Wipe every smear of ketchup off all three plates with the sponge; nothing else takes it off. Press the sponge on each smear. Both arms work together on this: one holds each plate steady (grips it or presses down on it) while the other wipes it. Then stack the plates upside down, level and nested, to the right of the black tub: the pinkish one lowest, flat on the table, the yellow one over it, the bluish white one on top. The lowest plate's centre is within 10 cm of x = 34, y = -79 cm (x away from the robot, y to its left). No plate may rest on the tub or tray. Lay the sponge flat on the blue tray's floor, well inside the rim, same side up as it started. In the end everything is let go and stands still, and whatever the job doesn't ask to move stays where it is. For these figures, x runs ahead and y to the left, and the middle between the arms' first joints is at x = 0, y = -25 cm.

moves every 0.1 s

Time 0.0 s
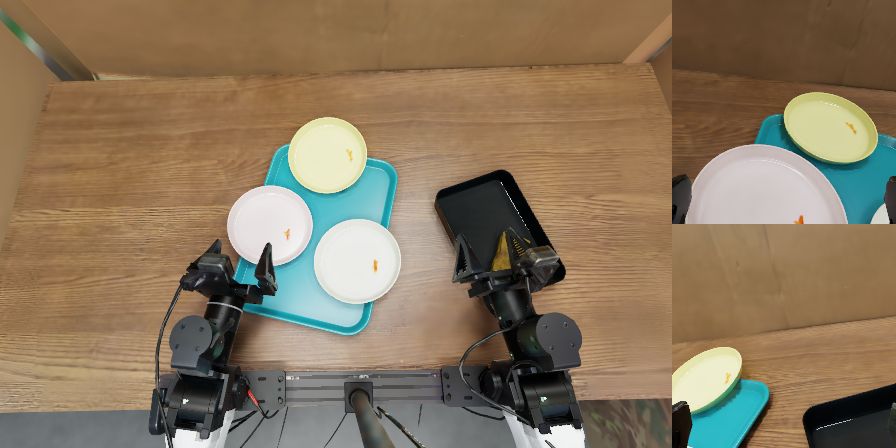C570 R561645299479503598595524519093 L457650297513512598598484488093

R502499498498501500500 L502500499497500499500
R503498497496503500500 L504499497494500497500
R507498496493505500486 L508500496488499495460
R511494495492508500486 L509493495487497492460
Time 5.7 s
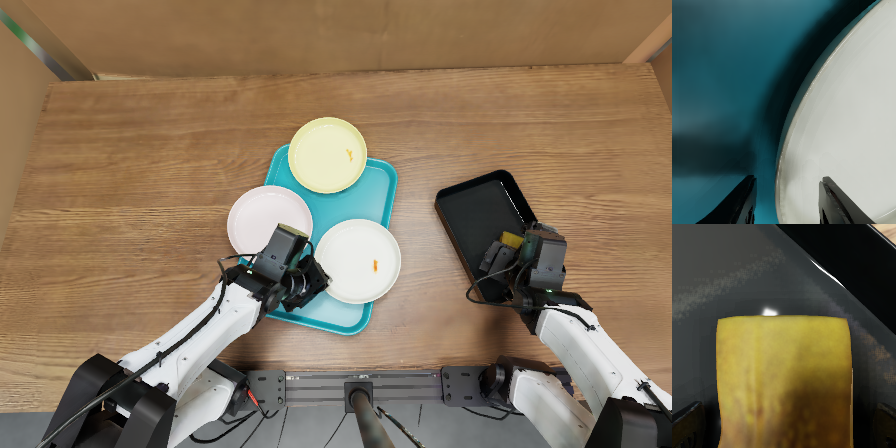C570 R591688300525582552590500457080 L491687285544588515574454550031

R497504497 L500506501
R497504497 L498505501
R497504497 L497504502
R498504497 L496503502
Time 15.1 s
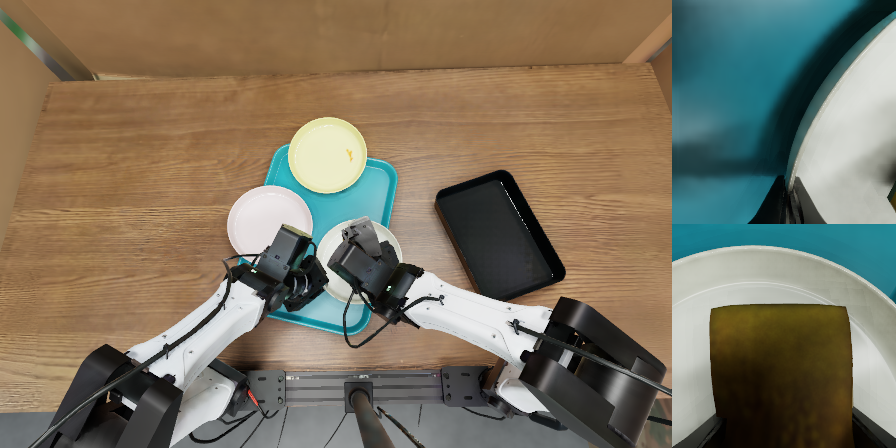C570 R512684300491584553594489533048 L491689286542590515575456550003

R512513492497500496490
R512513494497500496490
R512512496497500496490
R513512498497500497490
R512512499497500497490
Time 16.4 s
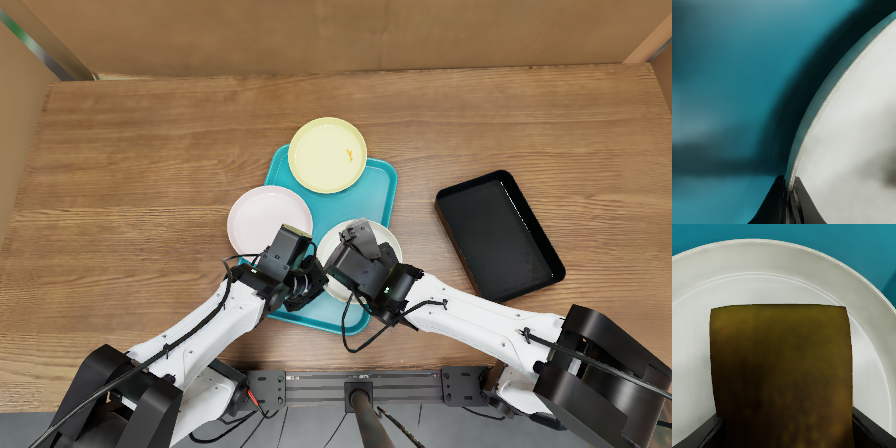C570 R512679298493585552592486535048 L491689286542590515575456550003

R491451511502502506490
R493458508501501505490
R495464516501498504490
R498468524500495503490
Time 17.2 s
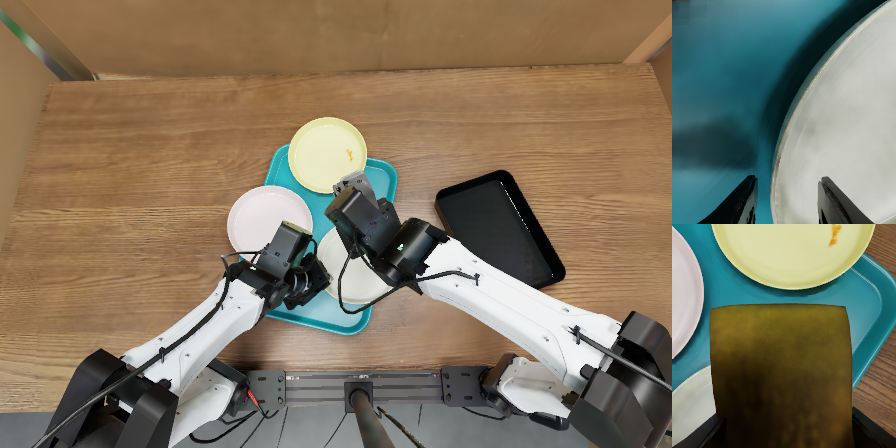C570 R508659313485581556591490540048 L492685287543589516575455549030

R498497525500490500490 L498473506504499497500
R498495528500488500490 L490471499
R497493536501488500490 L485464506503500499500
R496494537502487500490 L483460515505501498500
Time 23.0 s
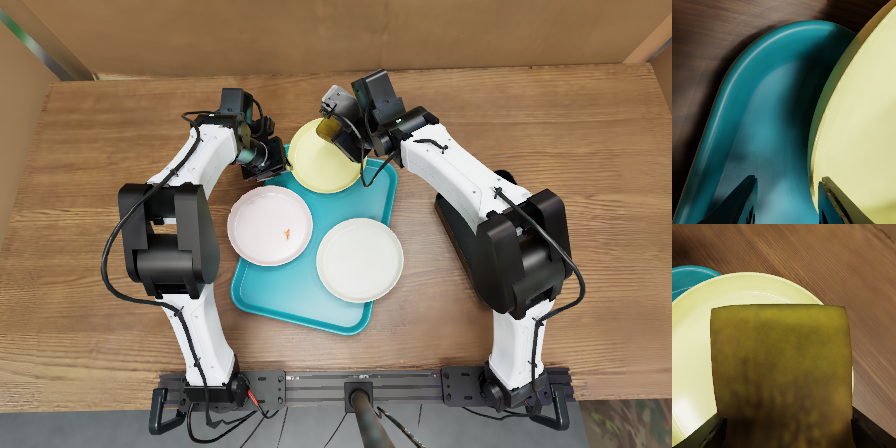C570 R501663361458577549564486576048 L468685352536591520591460515030

L510503508503503498500
L510504507502503499500
L509506506502502499500
L507503507
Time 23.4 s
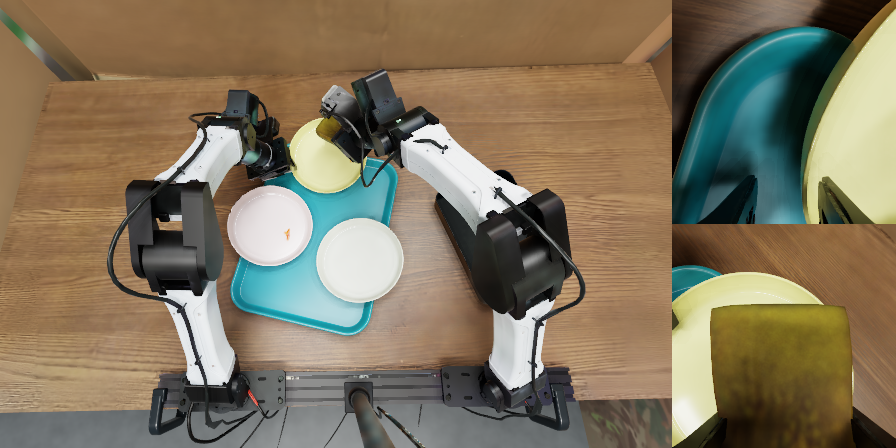C570 R501663361458577549564486576048 L470687353537591521591460513030

L506499508503501499500
L505500509
L505499510502501499500
L504497510
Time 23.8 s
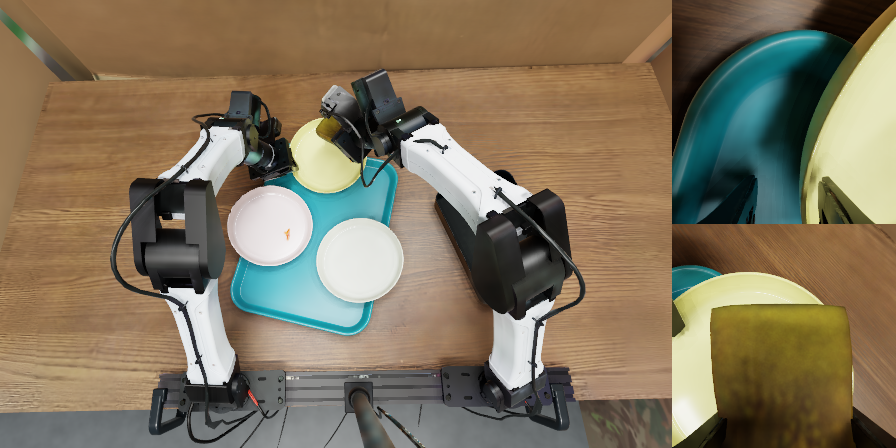C570 R501663361458577549564486576048 L471689354537591521591460512030

L504494510504501499500
L504494510503501499500
L504494509503501499500
L504494509
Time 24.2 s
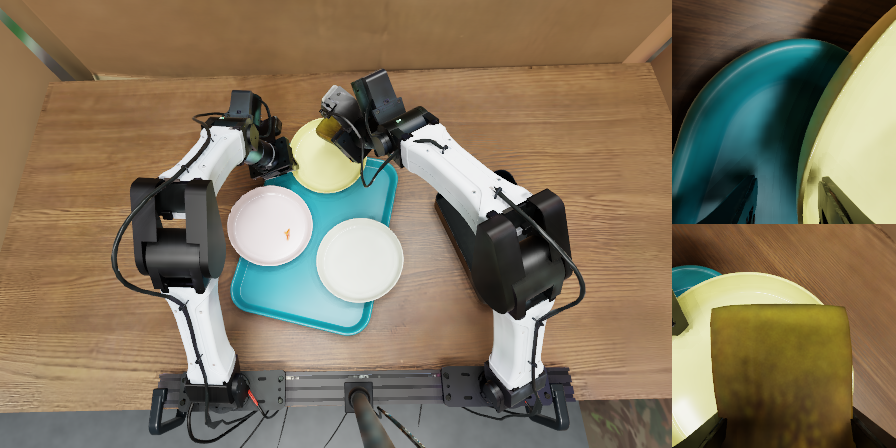C570 R501663361458577549564486576048 L471689354537590522591460512030

L503494507
L502494506
L502495504
L501497502
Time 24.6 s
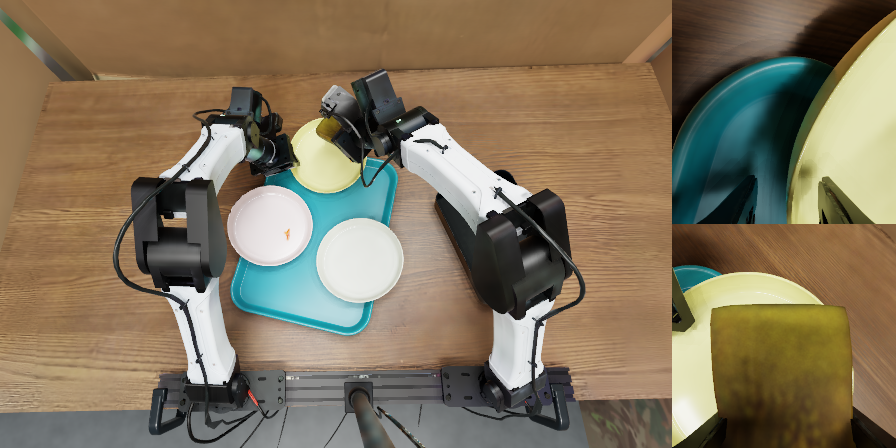C570 R501663361458577549564486576048 L471688356537590523591460511030

hold
hold
hold
R493513498 L500499500500500500469
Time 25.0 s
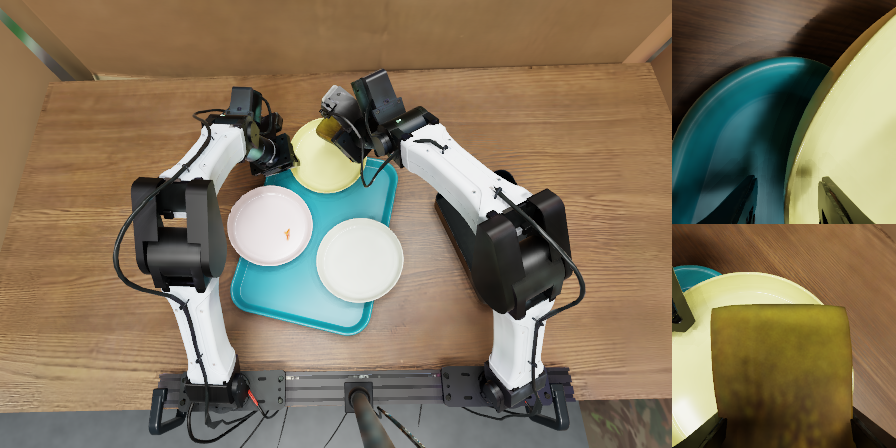C570 R501664361458577549564486576048 L472687356538590523591459511019

R485525495500500498490 L500499500500500500469
R487525495 L500499500500500500491
R486530496
R488531502501501500490
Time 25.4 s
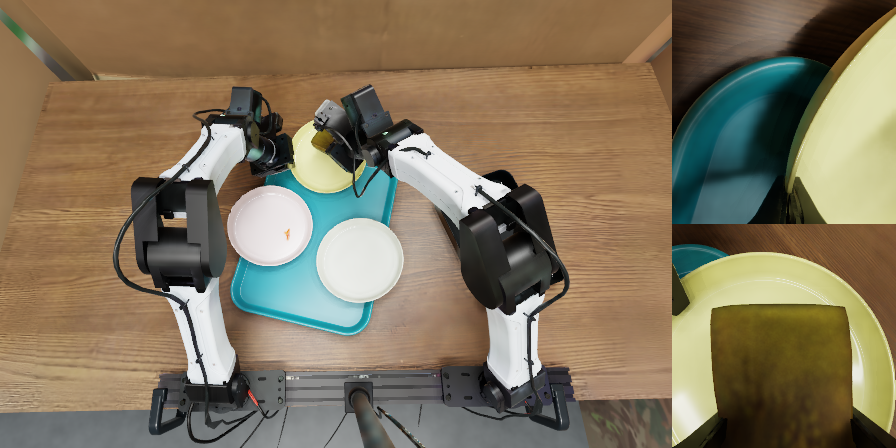C570 R497673360460578548562485577048 L472687356538590523591459511003

R491528504
R498533503
R501534506
R502527508
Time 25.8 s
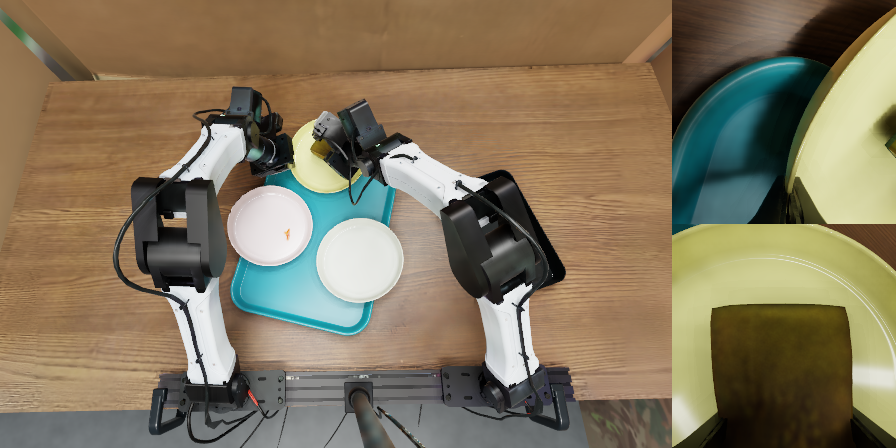C570 R496684361460578549563484576048 L472687356538590523591459511003

R503523506
R503514505501500500490
R504511504
R505511502
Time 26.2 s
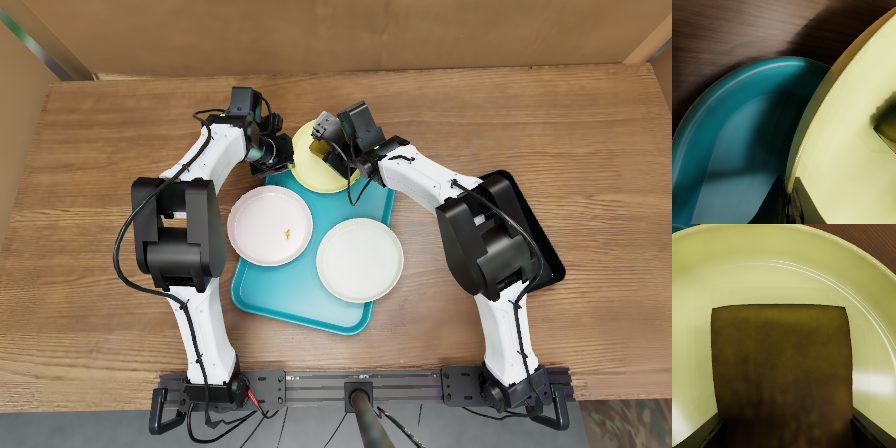C570 R495685363459576550563483576048 L472687356538590523591459511003

R505511502
R504510504
R504510506
R504509509
R504508511
R505509506
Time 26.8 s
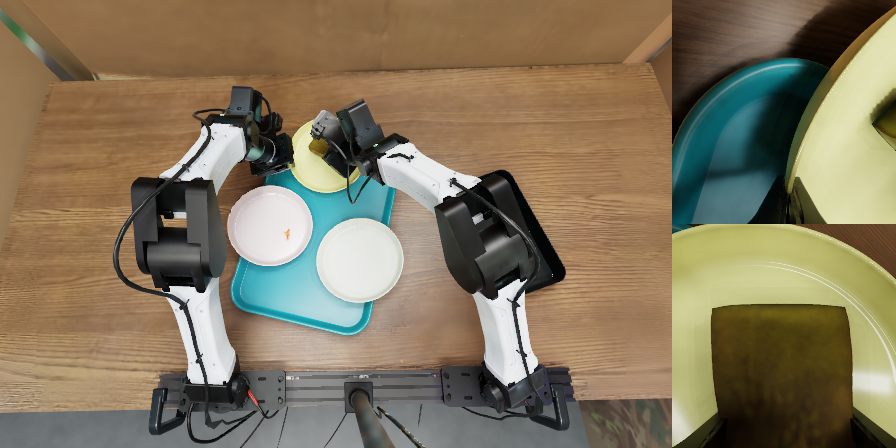C570 R495685364459576550562483576048 L472687356537590523591459511003

R506510499
R506510493
R507509488
R503494489499501500490
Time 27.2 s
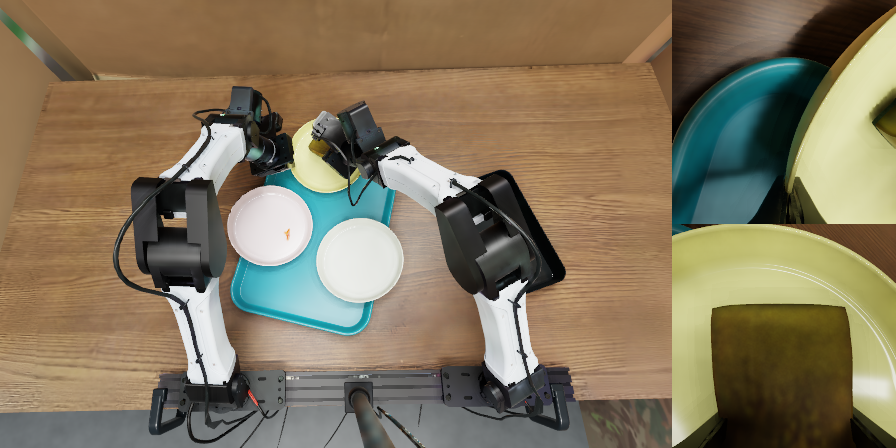C570 R495685363458575552562482576048 L472687356538590523591459511003

R498480490499501500490
R495468494500501501490
R492453495
R488441495503502503490
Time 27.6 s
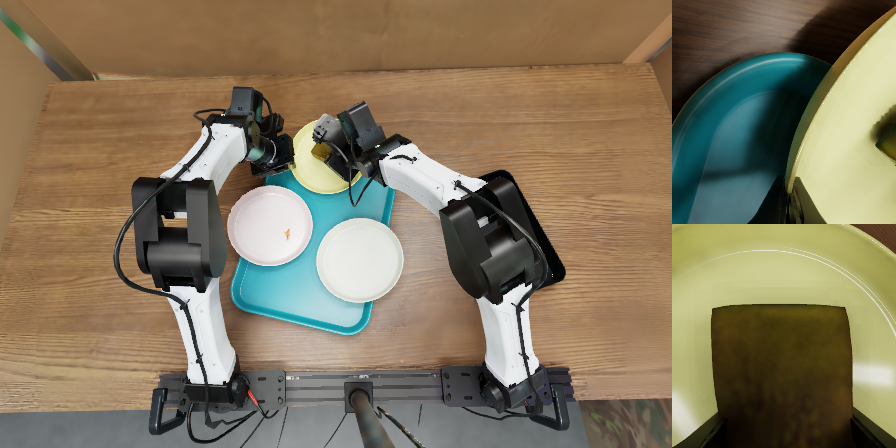C570 R497684360461579547562484577048 L472687356538590523591459510003

R486435499505502505490
R488434491506503507490
R493435481506505507490
R497442476504506507490
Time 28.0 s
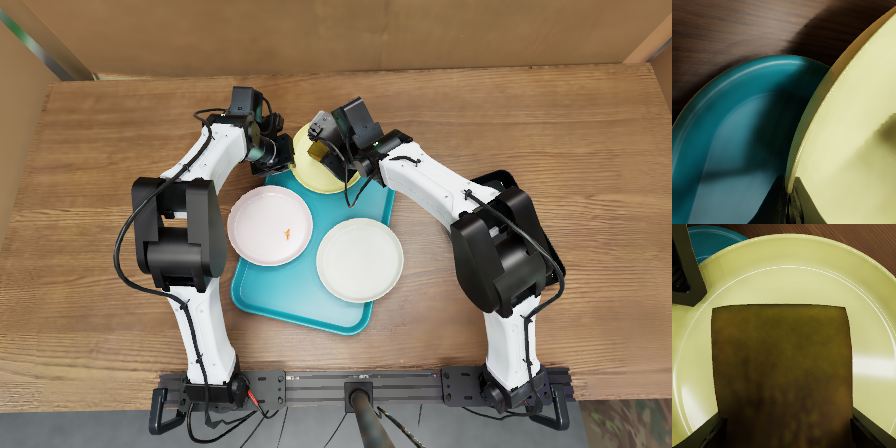C570 R495674354462580546564486576048 L472687356538590523591459510003

R499450470503508508490 L500489503502499500529
R501457468503510509490 L500477507503499500529
R500461465502512510490 L494463505504499500517
R496459465502513511490 L487454503505499500500
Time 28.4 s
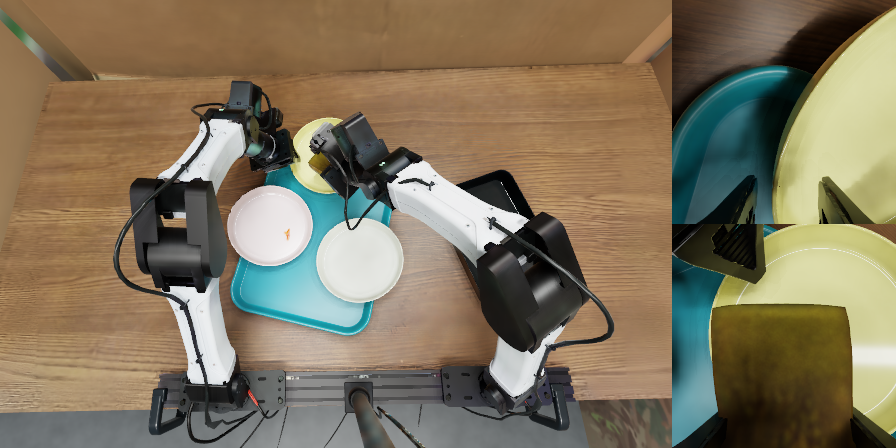C570 R497669342464580547570490571048 L472684357538590523591459510030

R494462478503511510490 L490461500504499500500
R492467481503511509490 L482464491503499501500
R492472480502511508490 L477469479500499503500
R492474479501510507490 L476474474499500503500
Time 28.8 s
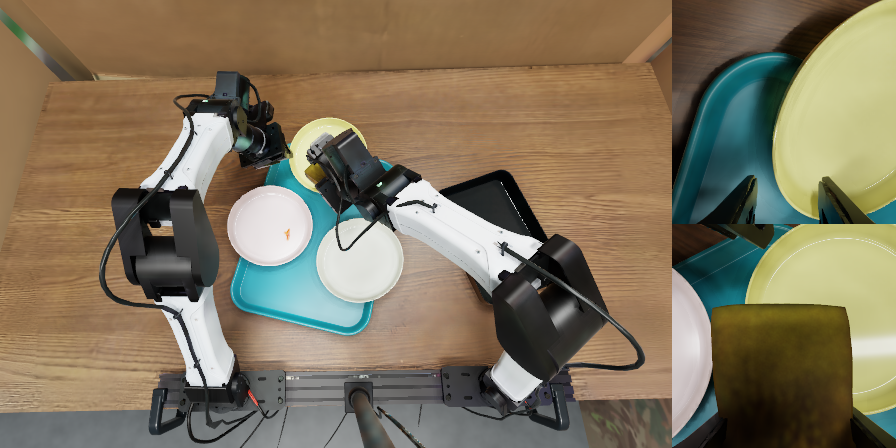C570 R495666335465580549576494565048 L469676355538590523590459511030

R483471483502511509490 L474478468498500504500
R477469486502512510490 L473484462496500506500
R474470487502512510490 L472487460496500506500
R472471487502512510490 L471487460497500507500
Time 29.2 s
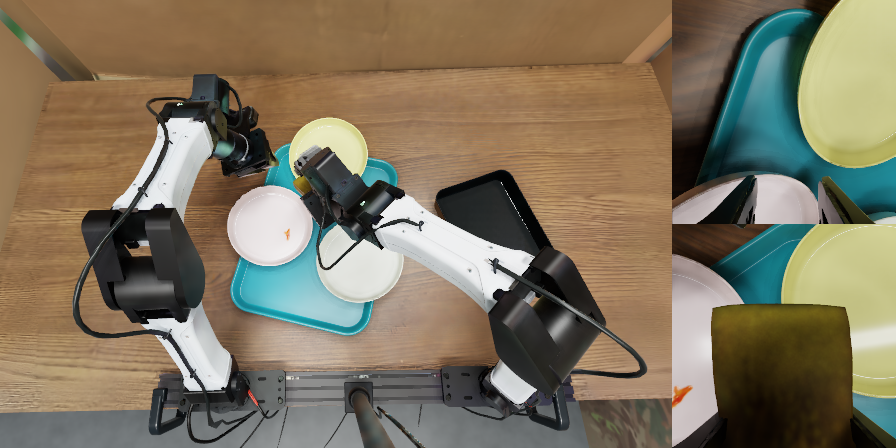C570 R488665326466580549581498558048 L462669345536591521591461514030

R471471490502513510490 L469488458496500508500
R471473491502513510490 L469490457496501509500
R471478491502513510490 L468494457496501509500
R471483490501513509490 L468497455496501509500
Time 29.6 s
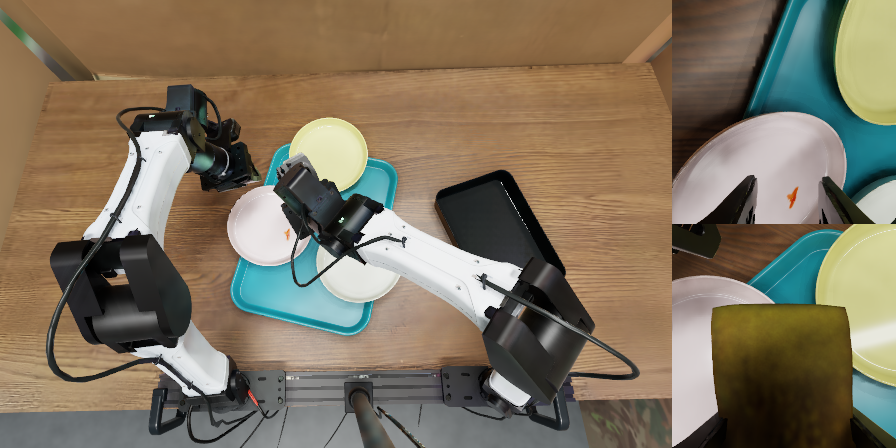C570 R481662321466579552586503552048 L455665335532593519592465515030

R472485489500513508490 L468499455495501509500
R473484490500512509490 L468500455495501509500
R473483492501512509490 L468502455495501509500
R475483493501512509490 L469503455494501509500
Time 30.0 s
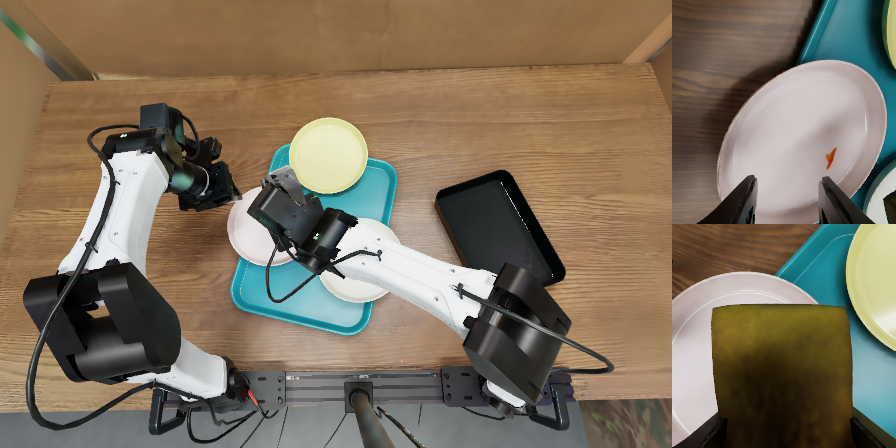C570 R473663315469579552590507543048 L445663323526595515594471517030

R481484497502509508490 L477504465495501508500
R484485500503508507490 L481506469496502507500
R486485503503507507490 L483508469496502507500
R485486503503505507490 L482508469495501506500
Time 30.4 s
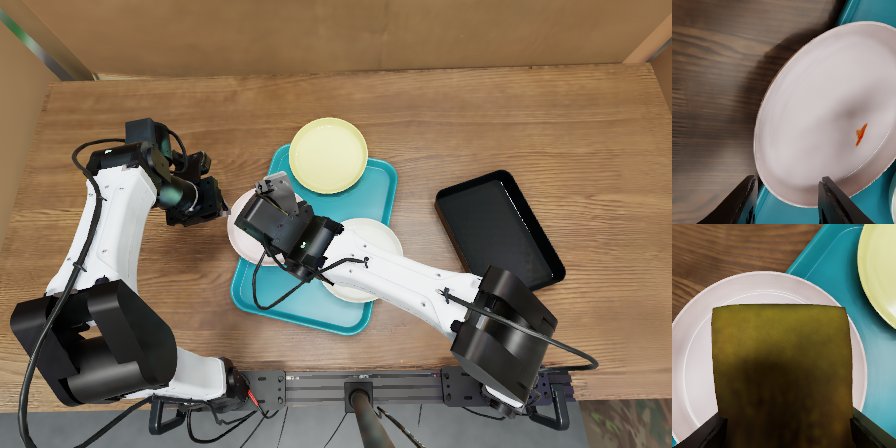C570 R470664313470579554592510538048 L441664317523596513595475518030

R487486502503504506490 L484506474496501506500
R489487503503503506490 L489509481497501505500
R490489504503503505490 L494512485497501504500
R491491504503503505490 L495513488497501504500
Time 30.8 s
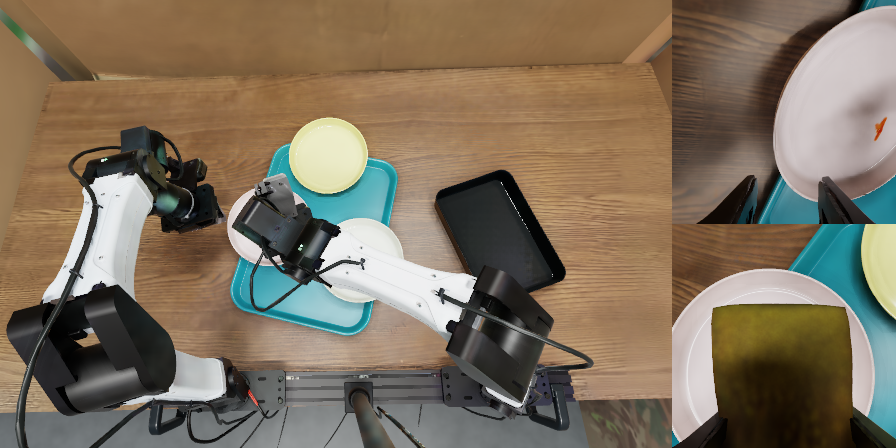C570 R469665313470579554593511535048 L438666314521597512596477518030

R492494504503503504490 L496512489497501503500
R493493503503502504490 L496511489497501503500
R495495503502502503490 L498513489496501503500
R497497503502501502490 L500514488496501502500
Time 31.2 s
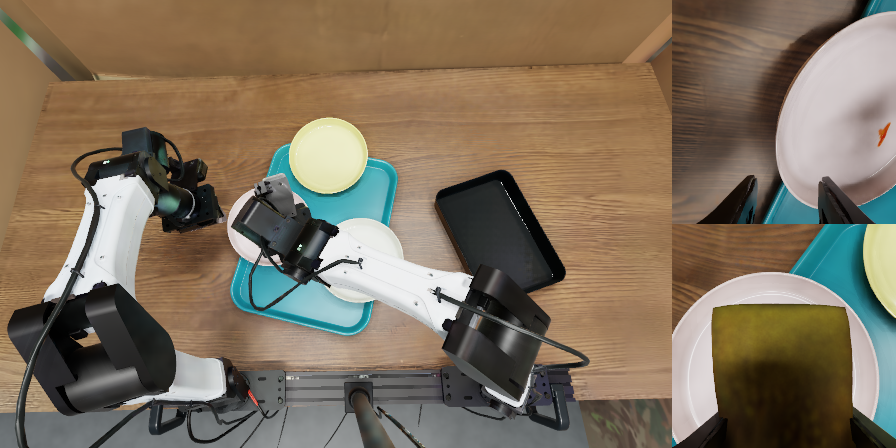C570 R468665313470578554593512535048 L438667314520597514596478517030

R498498503 L500515488495501502500
R498498503 L500514487495501502500
R499498502 L499512488495500502500
R499498502 L499512487494500502500
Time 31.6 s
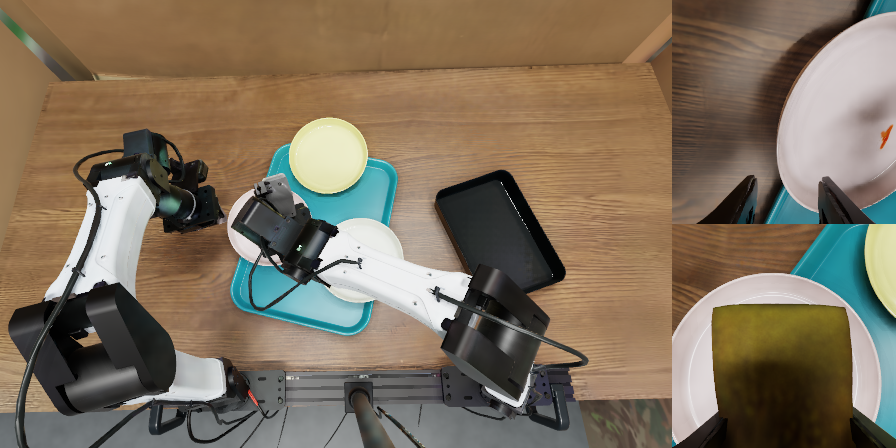C570 R468665314469578554593512535048 L438668314520597514596478517030

R499498502 L499511487495500502500
R499497502 L499511487495501502500
R500498502 L499511487495501502500
R500498502 L499508491496500502500
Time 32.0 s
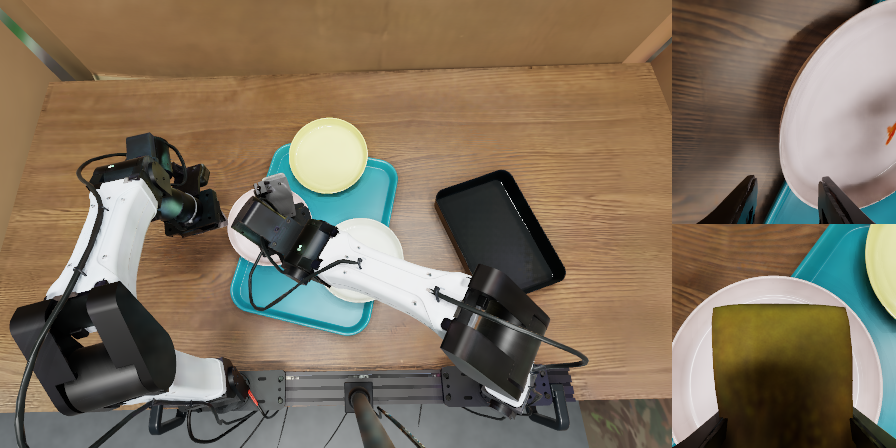C570 R468665314469577555593513535048 L438669313520597512596478518030

R500498501 L499505494497500502500
R500498501 L499502496
L500501497
L501501498
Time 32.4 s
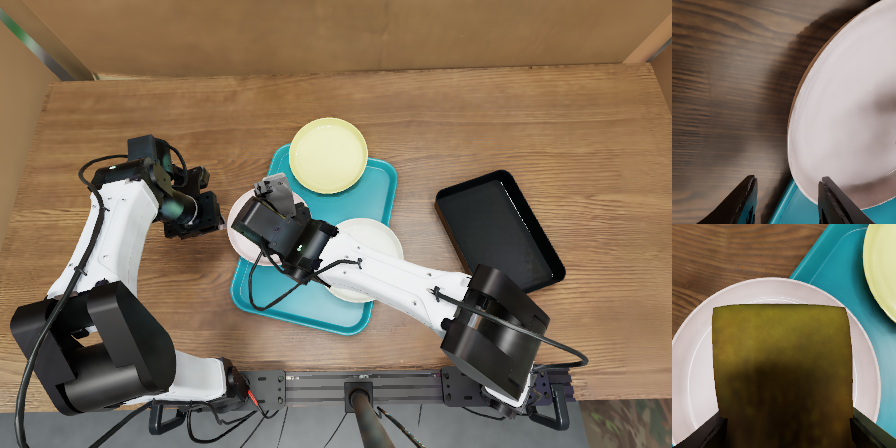C570 R468665314469577556593512534048 L437670312518598510596480518030

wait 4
L502507500499501499500
L503515500
L505521499498500498500
L506522501
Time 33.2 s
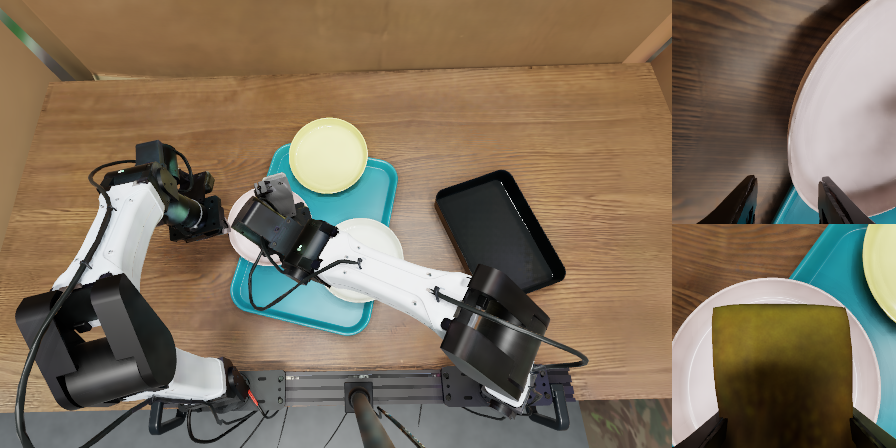C570 R468665314469577556593513534048 L438675311519598508596480518030

L506519502500500498500
L505515502
L503509502
L503507503
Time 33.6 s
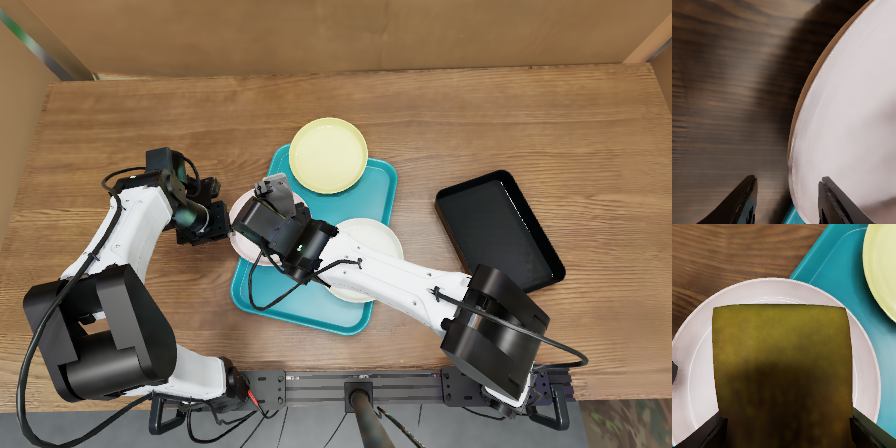C570 R468665314469577556593513534048 L439679311519598508597480517030

L503508504
L504509504
L504510503
L503507503
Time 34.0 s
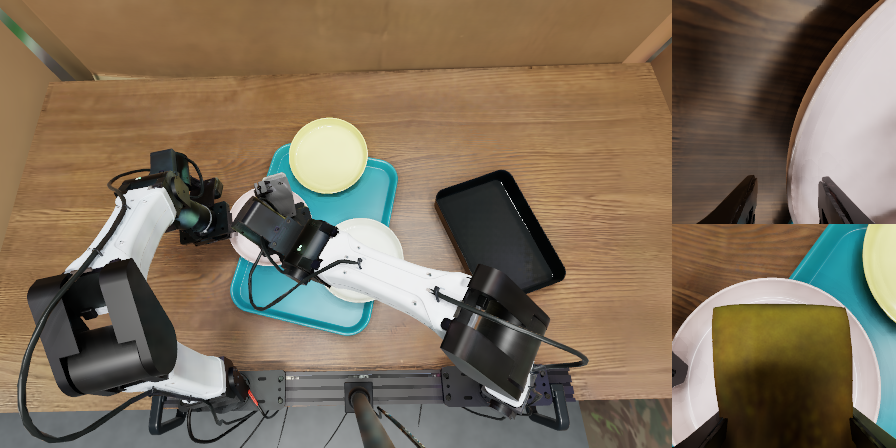C570 R468665314469577556593513534048 L440682311519598508597480517030

L503506503501499499500
L502505504502499500500
L502504503
L501502502
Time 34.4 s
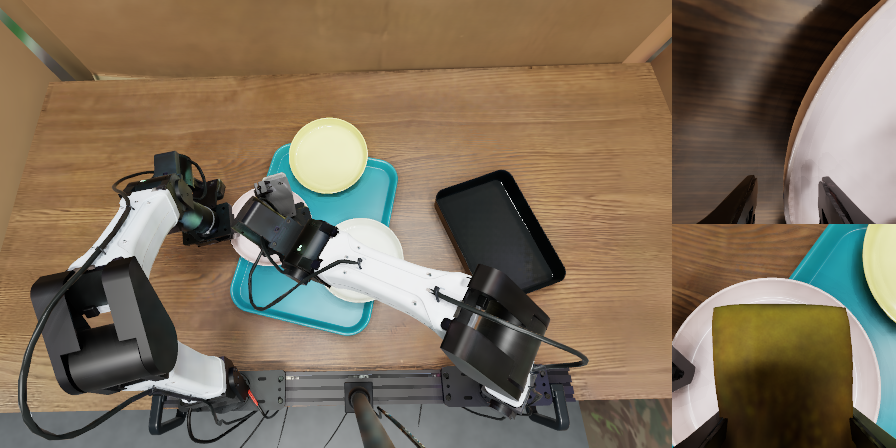C570 R468665314469577556593513534048 L441683311519598508597480516030

L500501503
L500500504
L500500503
L500500502
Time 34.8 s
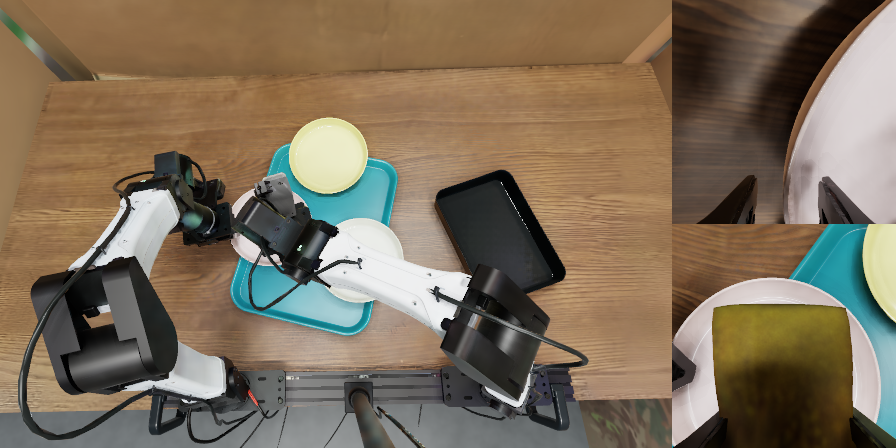C570 R468665314469577556593513534048 L441683312519598509597480517030

hold
hold
hold
R501510505500503500490 L500500501500500499469
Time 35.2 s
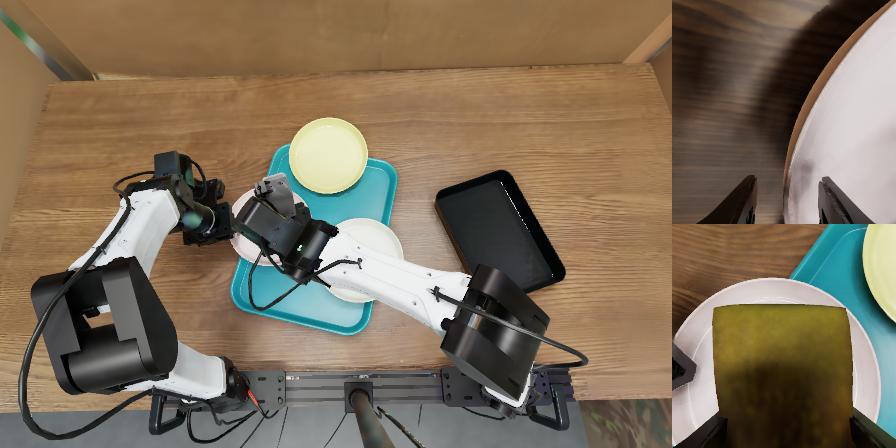C570 R468665314469577556593513534048 L441683312519598509596480517019

R503522510500507500490 L500500501500500499469
R504538512499508499490 L500500501500500500491
R507553510498508497490
R510553507497507495490
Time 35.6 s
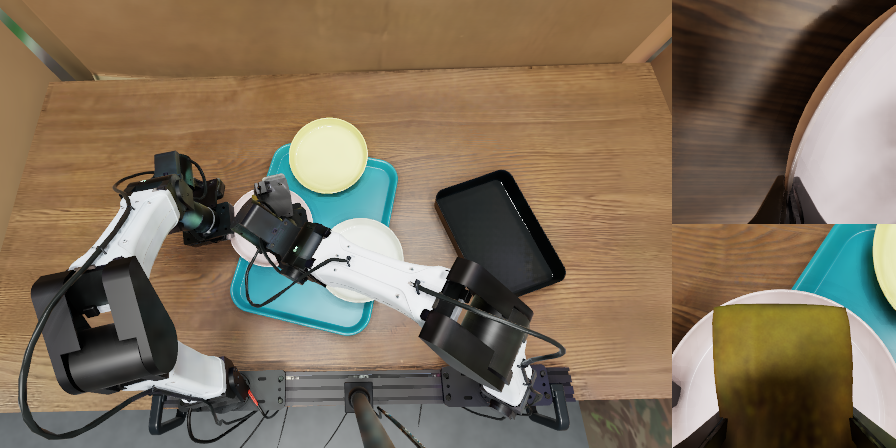C570 R465672317469575559594516529048 L441683312519598509596480517003

R510553504497505494490
R506550502498503496490
R505545500498502496490
R508542498497502495490
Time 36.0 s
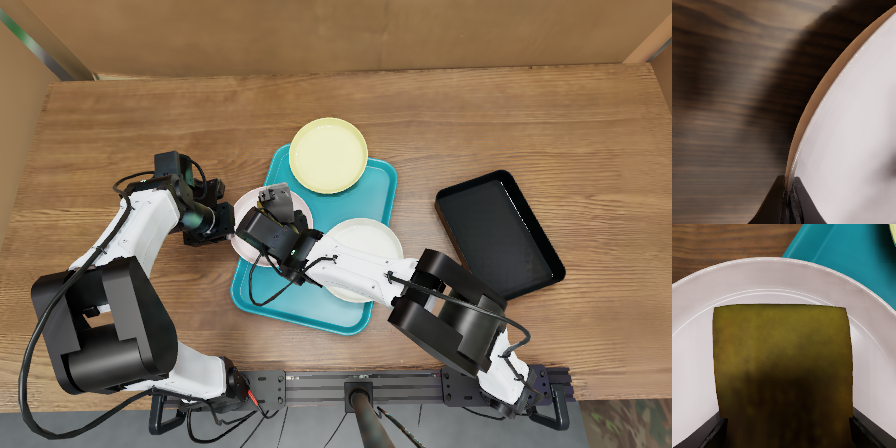C570 R465683319471575559595516527048 L441683312519598509596480517003

R507530496498501495490
R506521495498500496490
R507518495498500496490
R508518496498501496490
R509518498498501496490
R510518501498501496490
R510518502498500496490
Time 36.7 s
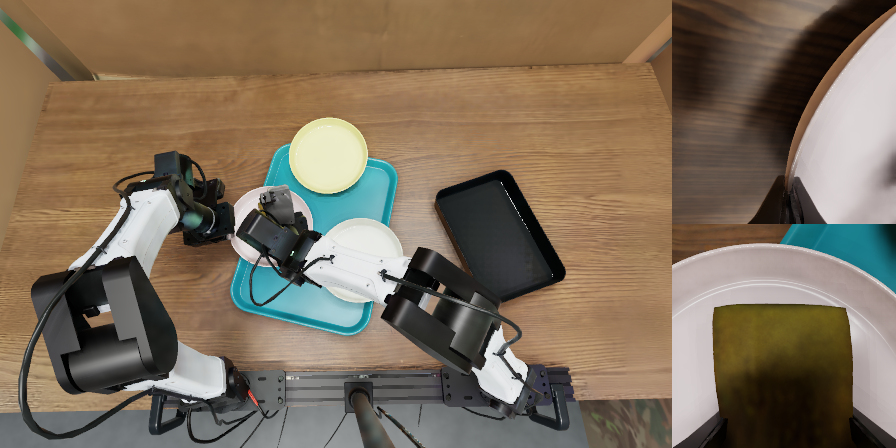C570 R464685319471575559595516526048 L441683312519598509596480517003

R509518501498500495490
R507518495498500495490
R505517489498500495490
R505513487498500495490
R507509487498500495490
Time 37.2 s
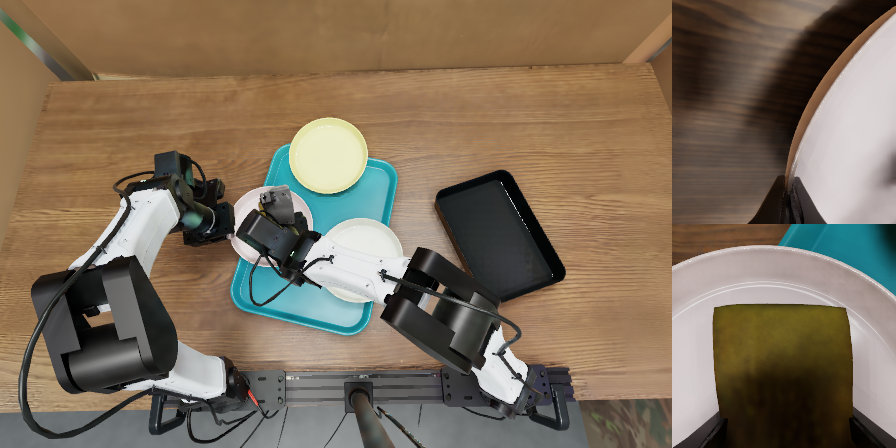C570 R465685319472575560595515526048 L441683312519598509596480517003

R507495492498500497490
R506480499499500499490
R505465504
R500461507501500503490
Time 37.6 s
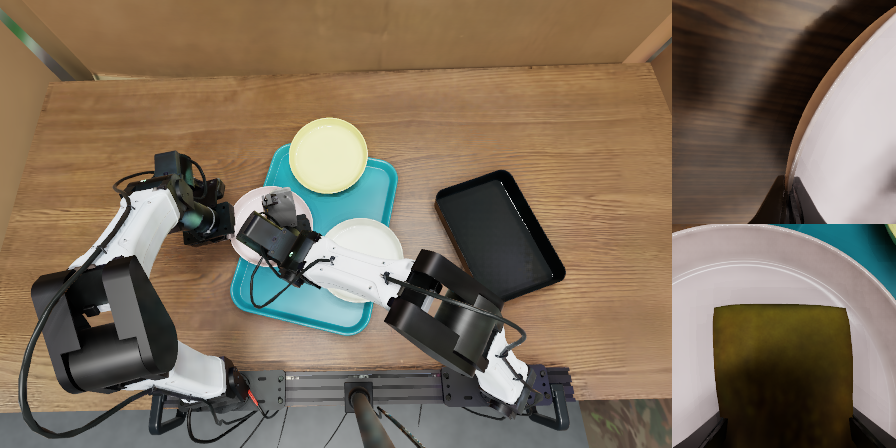C570 R467684317476578558596511525048 L441683312519598509596480517003

R495447507503501506490
R497440505502502505490
R498435504502504505490
R496445505503503506490
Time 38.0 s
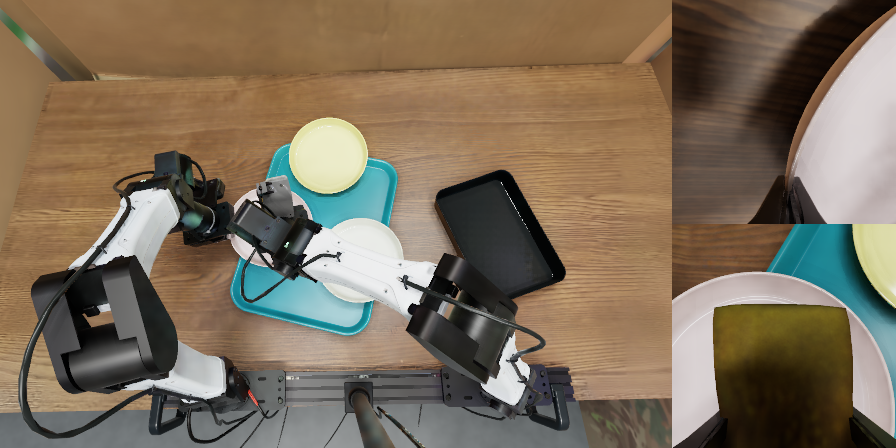C570 R467672318477578558597511524048 L441683312519598509596480517003

R501456500502509503490 L496488505503500500498
R509468494498514497490 L493477509505499500498
R514471494498520496490 L487468508506499500498
R510475495500523498490 L482464505507500499498
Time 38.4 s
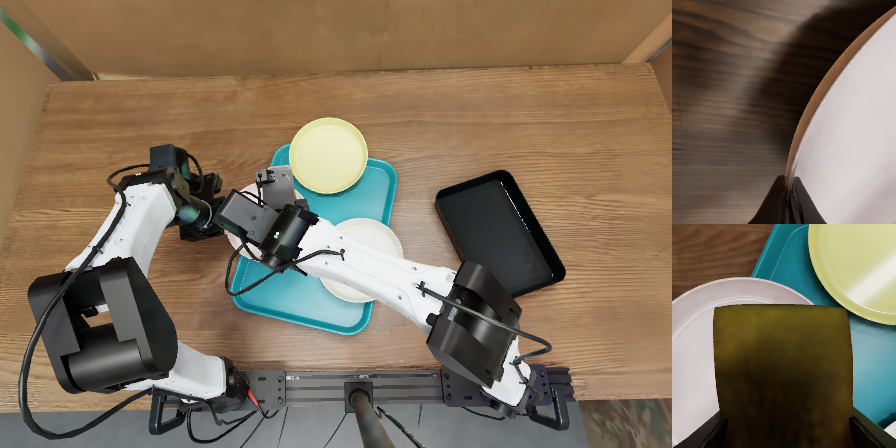C570 R472661316489581557599506510048 L439680314519598510596480517003

R510490497500523497490 L470471500506500498498
R511502498500522497490 L461476499506500498498
R509505499500518497490 L464481498506501498498
R506507499501513498490 L468487497505503497498
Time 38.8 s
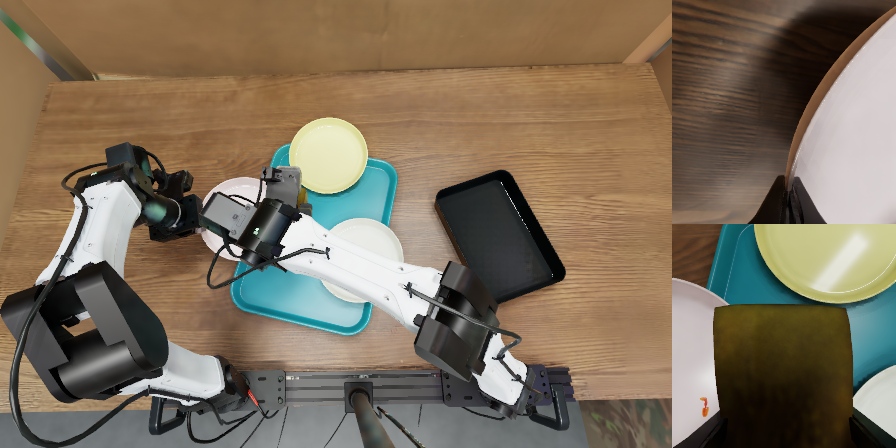C570 R476659314505583556599501490048 L427675312518598512596480520003

R502509500501509499490 L473492496504504496498
R502511499501506498490 L476495497504504496498
R502512499500504497490 L481494497504503497498
R502511498500502497490 L485493498504503497498
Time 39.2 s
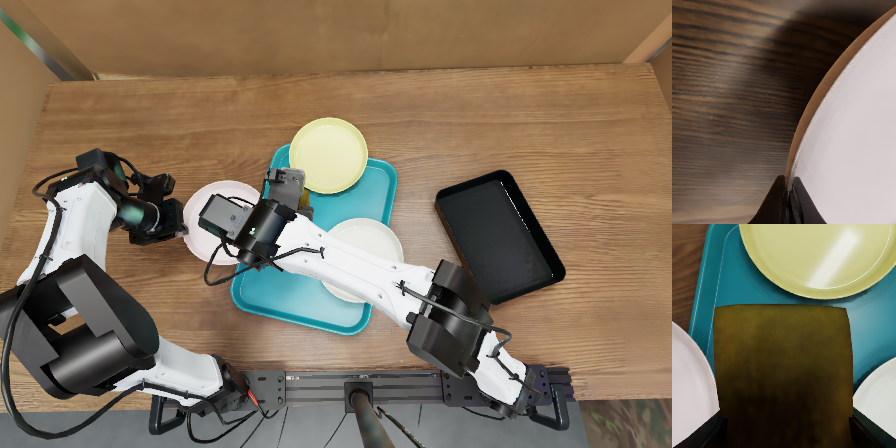C570 R476661315508583556599502484048 L419675311519597512596479518003

R502510498500501497490 L488493499504502497498
R502509498500501496490 L492494500504501497498
R502511498500501496490 L494495499503501496498
R502513498500500496490 L494495499503501496498
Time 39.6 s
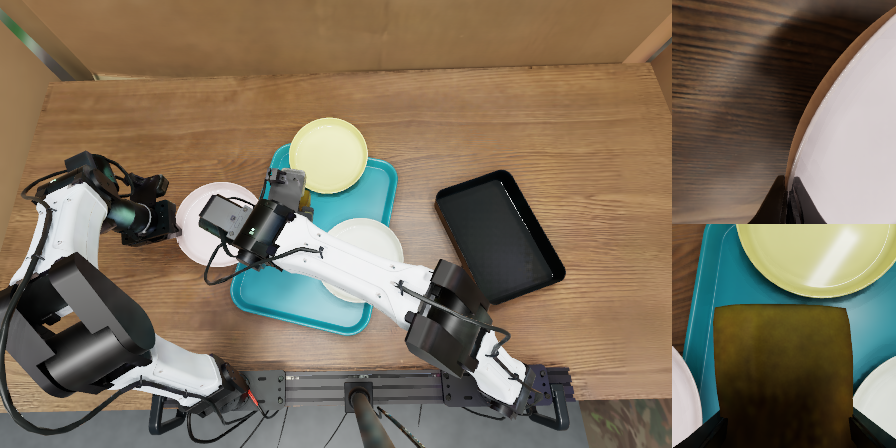C570 R476661315508583556598502482048 L415675310520597512596478516003

R502514497500500496490 L492495499503500496498
R503516497500500496490 L492495498503500497498
R504518496500500495490 L493495498503500497498
R505517496499500495490 L495495499503500497498
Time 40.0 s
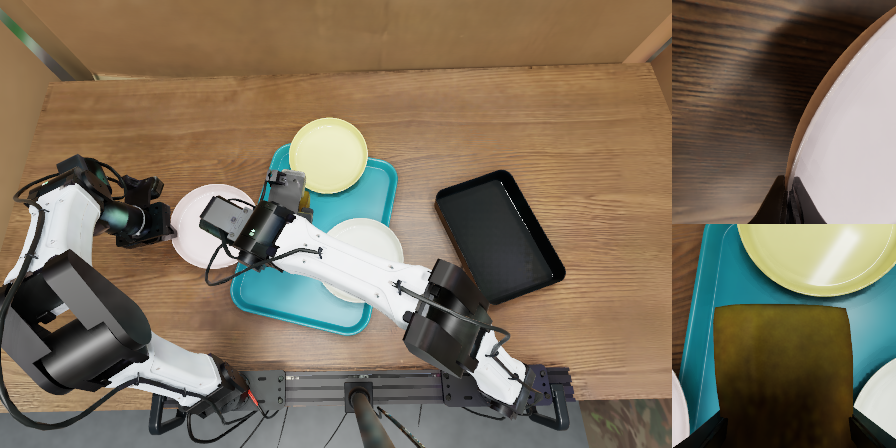C570 R476663315508582556598503482048 L413676309521597512596478516003

R504514497500500495490 L498494500503500497498
R504513497500500495490 L499493501503500497498
R504513497500500495490 L500493501503499497498
R504513497499500495490 L500493501503499497498
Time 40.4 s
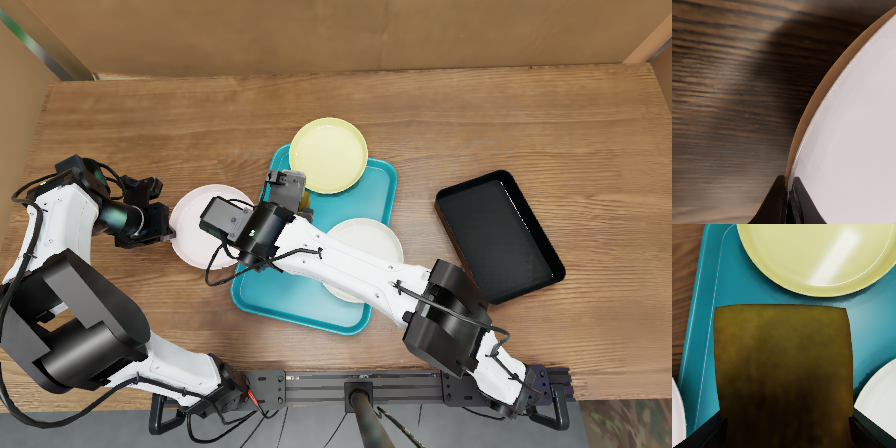C570 R476663315508582556598503482048 L412676309521597512596477515003

R504513497499500495490 L500494501503499497498
R504512497499500495490 L500494501502499498498
R504508497499500496490 L500495501
R503504498 L500497501
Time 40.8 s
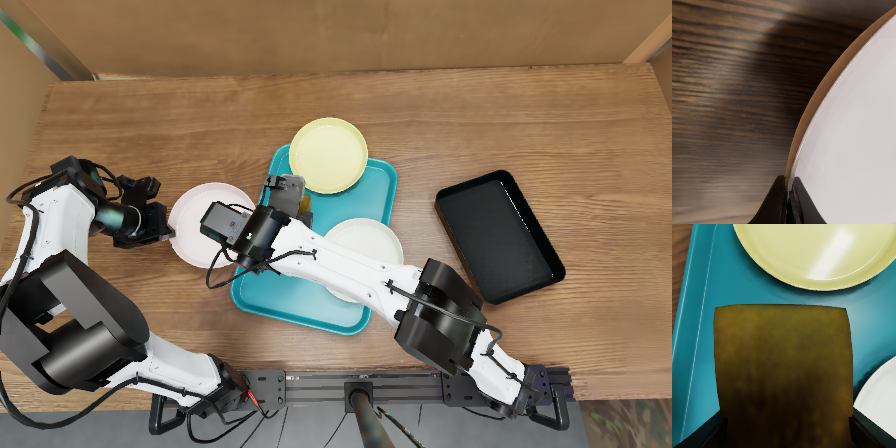C570 R476666314510582556598500482048 L413675310523596513595475516003

R502500500 L500498500
hold
hold
hold
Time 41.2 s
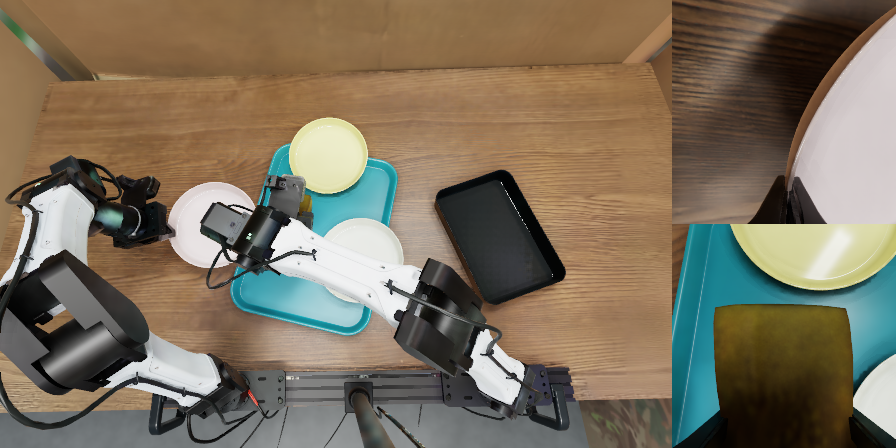C570 R477666314511582556598499482048 L413675310524596514595474516003

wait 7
L510500499
L520502498500501502498
L534505497
L545510497496500502498
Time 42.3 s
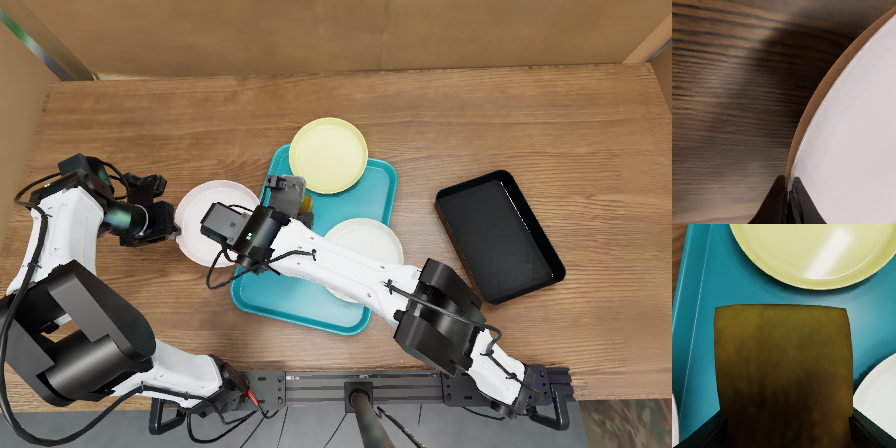C570 R477666314511582556598499482048 L418673310522596516596476513003

L548513497495498501498
L547514497494497502498
L543513496494496502498
R495499501501498503490 L539518496494495502498
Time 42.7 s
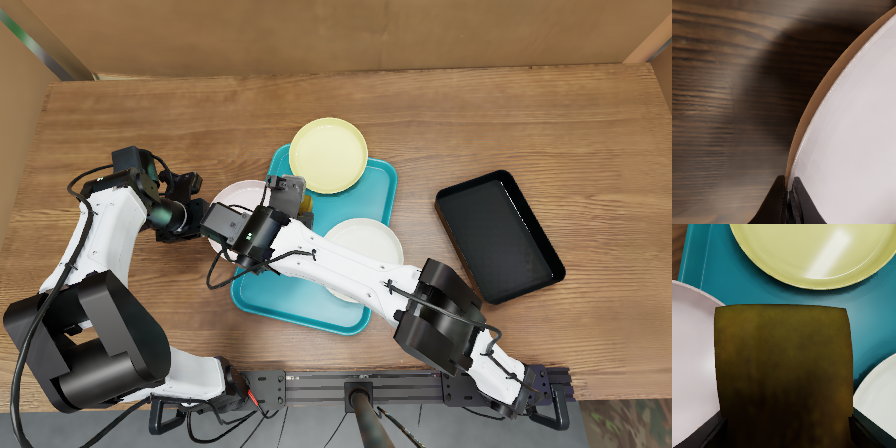C570 R477666314511582556598499482048 L433675312521597514597477512003

R491499502502496505490 L534522495494495502498
R485506502503494508490 L523527494494495502498
R484512500503493510490 L513529494493495501498
R485518498503492509490 L504524494494496501498
